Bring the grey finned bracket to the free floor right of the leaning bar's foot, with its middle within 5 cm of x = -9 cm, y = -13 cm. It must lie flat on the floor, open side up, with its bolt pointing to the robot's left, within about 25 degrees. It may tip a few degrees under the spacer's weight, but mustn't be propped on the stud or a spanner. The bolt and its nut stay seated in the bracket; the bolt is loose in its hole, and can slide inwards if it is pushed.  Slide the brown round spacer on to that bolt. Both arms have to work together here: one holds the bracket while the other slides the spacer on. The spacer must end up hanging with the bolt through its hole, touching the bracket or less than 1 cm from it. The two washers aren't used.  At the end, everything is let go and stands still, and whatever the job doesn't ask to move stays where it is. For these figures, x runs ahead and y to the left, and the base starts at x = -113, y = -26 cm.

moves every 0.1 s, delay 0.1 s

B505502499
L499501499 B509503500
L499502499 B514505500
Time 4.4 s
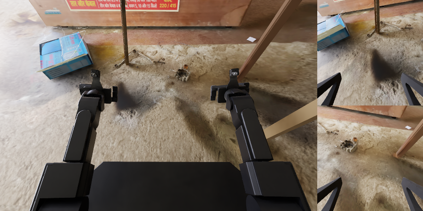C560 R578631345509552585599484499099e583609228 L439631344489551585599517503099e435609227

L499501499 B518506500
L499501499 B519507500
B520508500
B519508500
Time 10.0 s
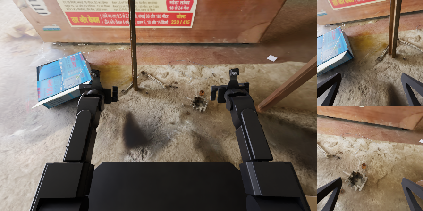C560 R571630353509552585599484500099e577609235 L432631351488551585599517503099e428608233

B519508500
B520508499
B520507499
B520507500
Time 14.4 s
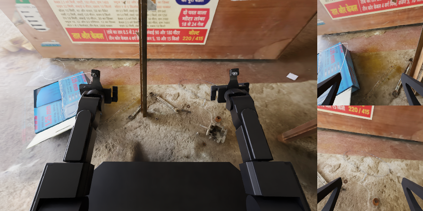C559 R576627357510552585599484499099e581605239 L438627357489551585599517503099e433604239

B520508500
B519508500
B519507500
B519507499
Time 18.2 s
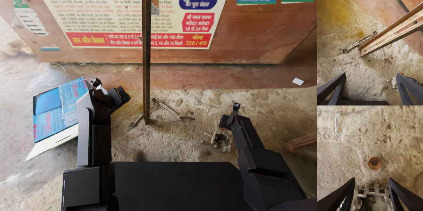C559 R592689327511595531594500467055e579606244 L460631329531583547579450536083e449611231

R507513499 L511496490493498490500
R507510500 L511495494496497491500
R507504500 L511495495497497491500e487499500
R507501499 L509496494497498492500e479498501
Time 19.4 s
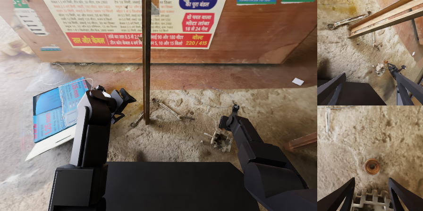C559 R594693327511595529594500466055e580604248 L469630323549579537561439551083e440610232

L499499498
L499499498
L500498498
hold
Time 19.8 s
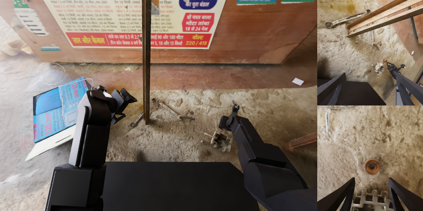C559 R594693327511595529594500466055e580604248 L469630322549579537562439550083e438610233

hold
hold
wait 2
R502505502
R504511504
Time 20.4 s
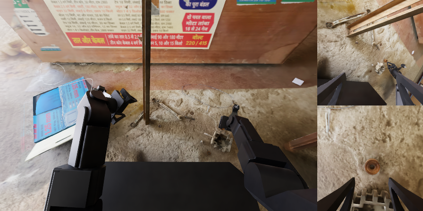C559 R594693327511595531594500466055e580603251 L469630322549579536562439550083e438610232

R505518504
R506518505
R504518501497500501500
R501515495496499501500
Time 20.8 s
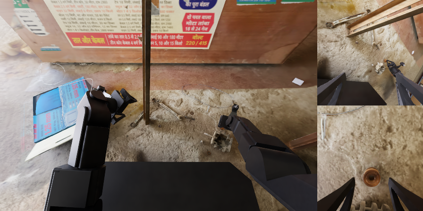C559 R596698332511594534594502465055e582599260 L469630322549579536562439550083e438610232

R500512490494499500500
R500511490495499499500
R501510496
R501511497 L500501502
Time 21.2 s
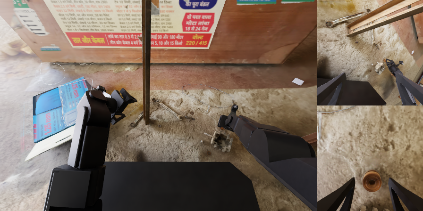C559 R595699332510595530593502464055e583594269 L467628322549580536562439550083e436609233

R501510497 L500501503
R501510498
R501508500 L500498502
R503507504 L500497503
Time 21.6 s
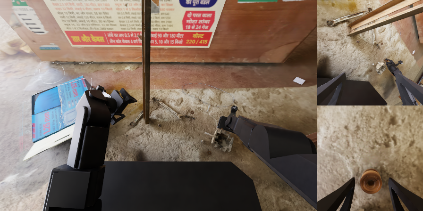C559 R594700331510595529593501464055e583592271 L467627322549580535562440550083e436609233

R503509502 L500499503
R503507502
R502504502
R502501502500498499460
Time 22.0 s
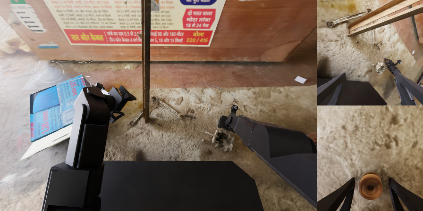C559 R595700332510595529594501465055e584592272 L467624322548580536562440550083e436608234

R502499503501498499460
R503497506502499499460
R502499503501499499467e501498503
R500499502500499499467e501497505
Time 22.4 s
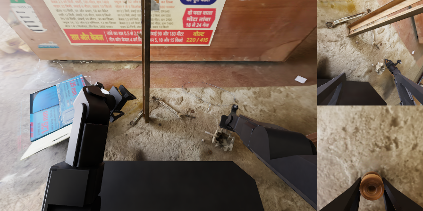C559 R595699333509595530593502464034e584592271 L467623322548580537562439550083e436608234

R502501498499497498467
R501499504
hold
R500502497
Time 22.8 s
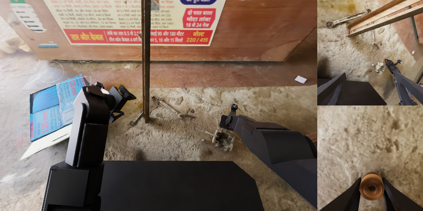C559 R595699332510595530595500468034e584592272 L467623322548580537562440550083e436608235

hold
R500499502
R500499503
R500500503e499499503
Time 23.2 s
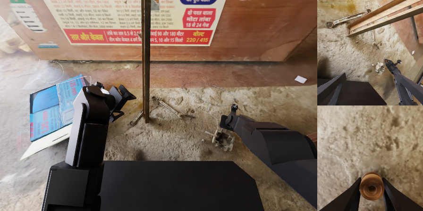C559 R595698334510595531594501467034e584592272 L467623322548580537562440550083e436608235

R500503496
R500502497
hold
R499499503
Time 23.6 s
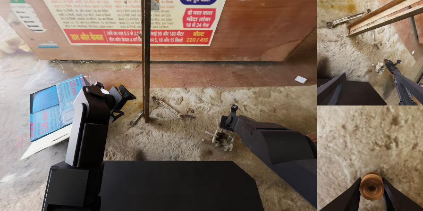C559 R595699332510595529595500467034e584591272 L467623322548580537562440550083e436608235

hold
R500499503e499499503
R500502498e499498504
R503503496498495496490
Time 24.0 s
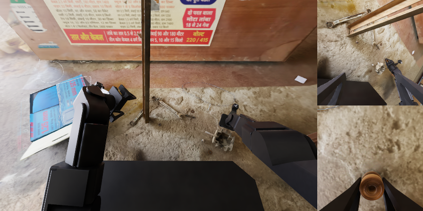C559 R594698334509595530594502466034e584591272 L467623322548580537562440550083e436608235

R502502497
R500503495e498502499
hold
hold
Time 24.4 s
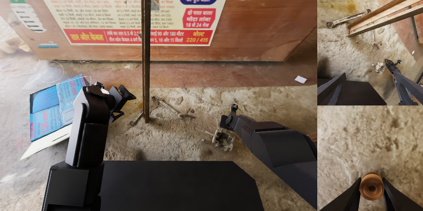C559 R595699333510595529594501466034e584591272 L467623322548580537562440550083e436608235

R500500502
R500500502e500498505
R500501498
R502501499
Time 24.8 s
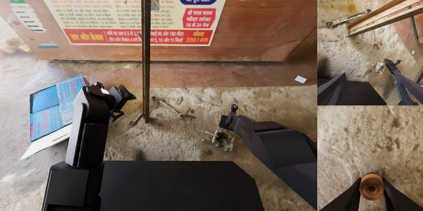C559 R595699332510595528594501466034e584591272 L467623322548580537562440550083e436608235

R501499504e500497505
R500502497
hold
hold
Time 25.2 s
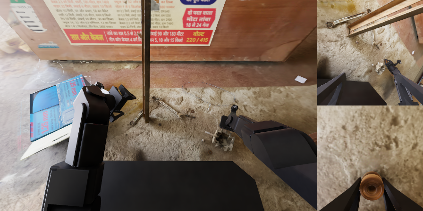C559 R595699332510595529594500467034e585591273 L467623322548580537562440550083e436608235

R499499503
hold
Re499499503
R500503498e499499503
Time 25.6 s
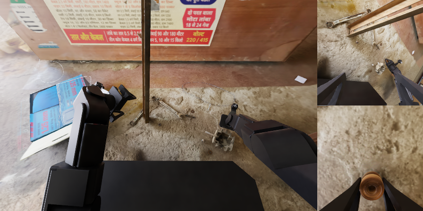C559 R594698334508595531593503464034e585590273 L467623322548580537562440550083e436608235

R503503497498497497490
R493504495499509506490
R493500502e498501500
R494499508503498501490e498500502
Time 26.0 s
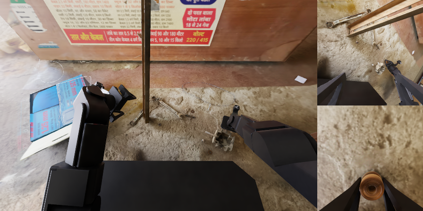C559 R594698333508595530592505461034e585590273 L467623322548580537562440550083e436608235

R503501500499493496490
R498503496499509505490
R500501499499497498490
R499500502500496498490
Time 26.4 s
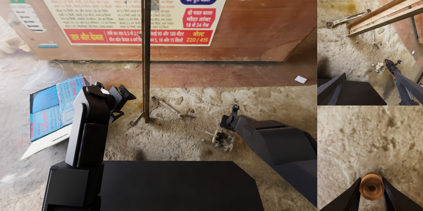C559 R596698333510595529594501465034e585590273 L467623322548580537562440550083e436608235

R498501502
R499502498
R499504494
R498500502
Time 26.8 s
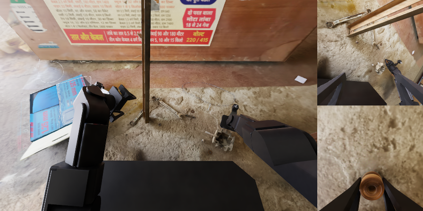C559 R596698333510595529594500467034e585590273 L467623322548580537562440550083e436608235

hold
Re500499503
Re500498504
R504500500499495497490
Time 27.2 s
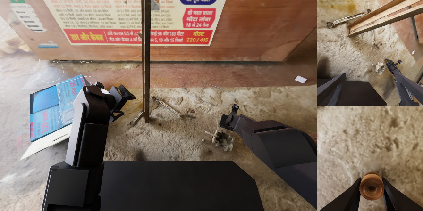C559 R595698333510595530594501467034e585590273 L467623322548580537562440550083e436608235

R502501500
R503502497
R504501497e501502498
R501499502e500502497
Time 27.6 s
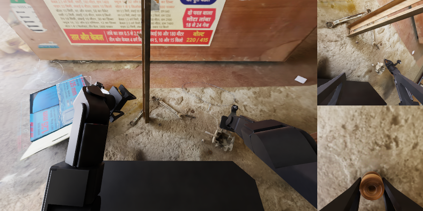C559 R596699332511595528595498470034e584590274 L467623322548580537562440550083e436608235

R497499504502504503490
R500499503500496497490
hold
hold
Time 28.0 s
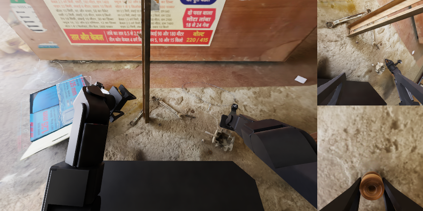C559 R595698334510595529595500468034e585590274 L467623322548580537562440550083e436608235

R500502499
R499502499
R502503494
hold
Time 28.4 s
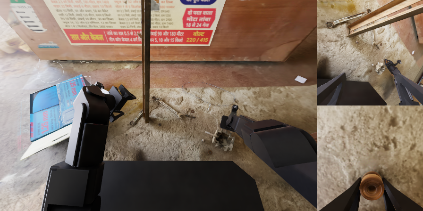C559 R596699331511596527594499467034e585590274 L467623322548580537562440550083e436608235

R498498507
hold
R501503496
hold
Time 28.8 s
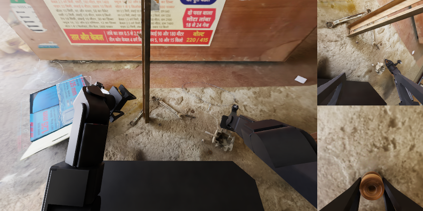C559 R596699332511595529594499466034e585590274 L467623322548580537562440550083e436608235

R498499503e500501499
R497500503e500503497
R495501502502503503490
R497501500
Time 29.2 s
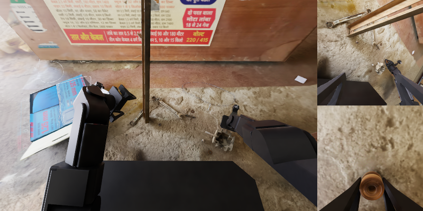C559 R596698333511595529594500465034e585590274 L467623322548580537562440550083e436608235

hold
R500500502e501500501
R501503497e501498504
R506503495498495496490
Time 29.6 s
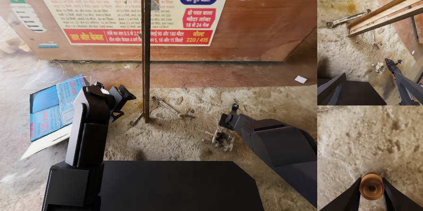C559 R595698334512594531596497472034e584590274 L467623322548580537562440550083e436608235

R502503494499506503490
R502499501
R501498504
R502500501e501498503
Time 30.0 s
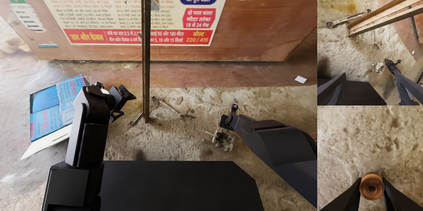C559 R594698334509595530594502466034e584590273 L467623322548580537562440550083e436608235

R503502498e501497505
R507502496498496496490
R501502497499505503490
R500499502
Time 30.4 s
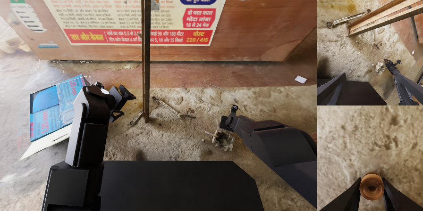C559 R595699332510595529594501466034e584590274 L467623322548580537562440550083e436608235

R501499502
R501499502
R500499503
R501499503
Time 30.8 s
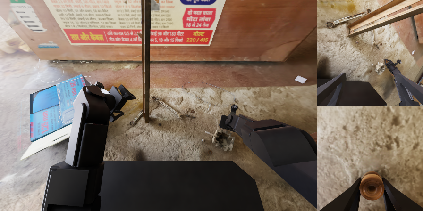C559 R594698334509595530594501466034e584590274 L467623322548580537562440550083e436608235

R502502497
R502502497
R502502497 L502501500499499498500e501501500
R502502497 L506503501499499496500e502501501
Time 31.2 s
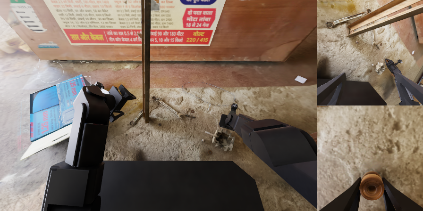C559 R595698334510595530594501467034e584590274 L467623322548580537561440551083e436608235

R502502497 L512505503498499493500e503501502
R502502497 L517509504496498489500e505501504
R502501499 L522511505495497486500e507501505
L526515504492495485500e509502505
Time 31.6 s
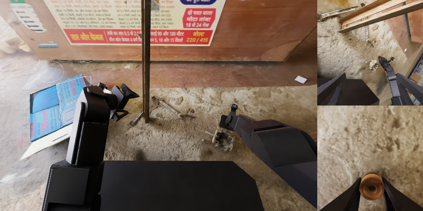C559 R595698333510595529594501467034e584590274 L473623324559572537551432553083e437608236

L530516503490495483500e511502506
L533515503489496482500e511502507
L534515501487495482500e512502507
L535514500486495482500e512502507
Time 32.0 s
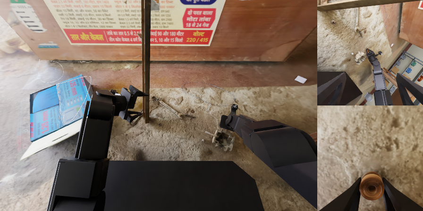C559 R595698333510595529594501467034e584590273 L485626325574559533527430565083e440608238

L536512498486496482500e512501507
L535511497485497484500e512501508
L533510495484497485500e512501508
L532508495485498486500e511501507
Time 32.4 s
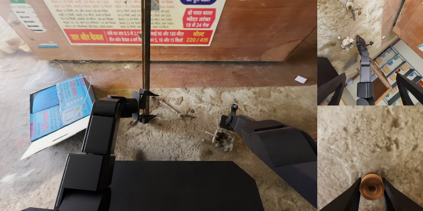C559 R595698333510595529594500467034e584590273 L499627324585544527506439579083e443608240

L529506494486499487500e510501506
L525505494487500489500e509501506
L521505495489500492500e509501505
L517503496492500493500e507501504
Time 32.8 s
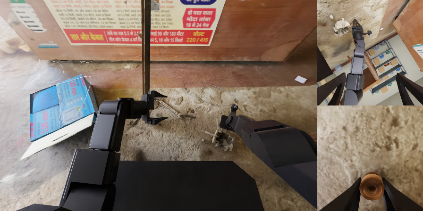C559 R595699333510595529594500467034e584590273 L507628323591535522497452588083e445608242

L512503497494500496500e506501502
L507505498496500498500e504501501
L506503500
L506503499
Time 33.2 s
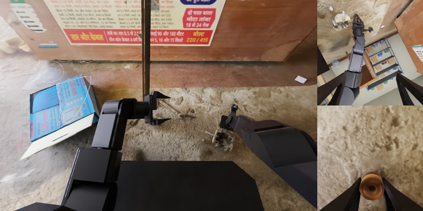C559 R595699333510595529594500467034e584590273 L509628322592533521496456590083e446608243

L505502499
L505502499
L504502500
L502502500
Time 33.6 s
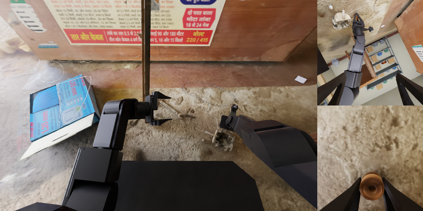C559 R595699333510595529594500467034e584590273 L510628322592533520495457590083e447608243

hold
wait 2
R500499500 L500501500500500500495
R500497500 L500500500500500500495
R499492504
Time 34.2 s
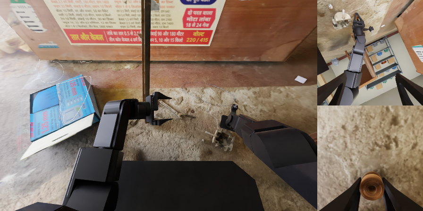C559 R595698333510595529594500467034e585591271 L510628322592532520495457590078e447608243

R498491501 L500500500
R497486505 L499500500
R497482508503501501490
R496477508503501502490 L499501500500500500495
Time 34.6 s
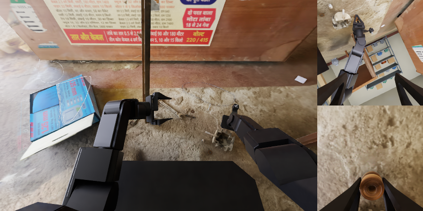C559 R596694332511596528595498468034e588595262 L510628322592532520495457590078e447608243

R495476506503501502490 L498501500500500500495
R488471503506498506490 L498501500e493500500
R479468501507496510490 L498501500e493500500
R485476501506497507490 L496504499
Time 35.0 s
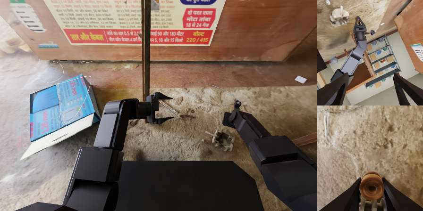C559 R592685331504595530595505471034e591598252 L512627322593530520495457590074e447608243

R481477502507497509490 L495503500
R474474500508495513490 L497502500
R481476500507496509490 L498501500
R482480495506496509490 L499501500500499500495
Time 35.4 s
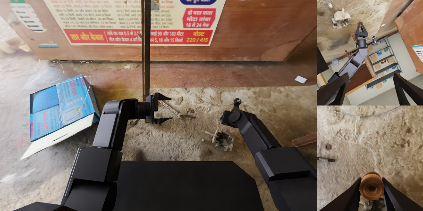C559 R584677331490592538596519479034e593600243 L510628322593532520495457590074e446608243

R476476496507495513490 L500501499500500500495
R482478497506496509490
R482478496506496509490
R477474496507495512490
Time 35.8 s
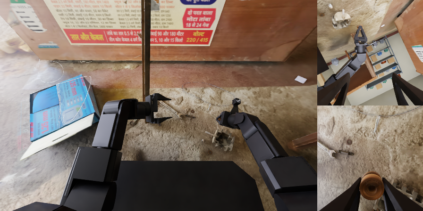C559 R575671329474586543593534488034e594601236 L510628322593532520495457590069e445608243

R483479496506496509490
R482479496505496509490 L499501499
R477474495506495512490
R482478496506496509490
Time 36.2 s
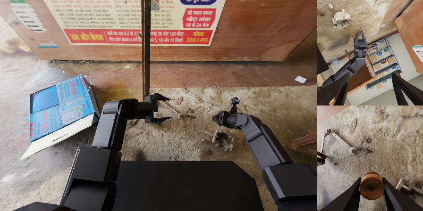C559 R566662327458578547588548499034e595601231 L510628322592532520495457590069e445608243

R482479495506496509490 L500500500500499500495
R477475494506494513490 L500500500500499500495
R482479495505495509490
R483480496505496509490
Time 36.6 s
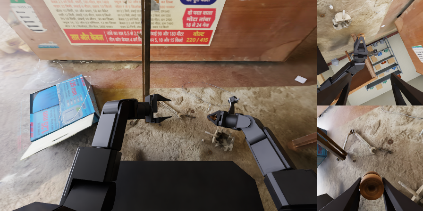C559 R558655325445568548581558510034e595601228 L510628322592533520495457590065e445608243

R476475494507495513490 L500500499
R481480495505496509490
R479481494504496509490
R473474494506494513490 L499501500
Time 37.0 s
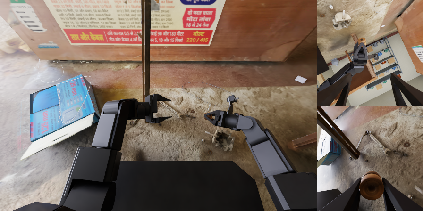C559 R551648324433557548571567520034e595601227 L510629322592533520495457590065e445608243

R477479494506495510490 L498500500
R474481494505495511490 L499500500500500500496
R467477491506493514490e484508495 L499500500501500500496
R471483493504495511490e484508496
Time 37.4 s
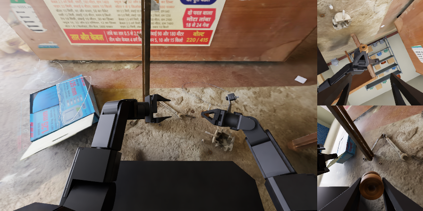C559 R543640322421543545559574533034e594602226 L509628322592532521495457590061e445608243

R471482496503497511490
R471477495505495511490
R473480496504496509490
R469483498502497506490
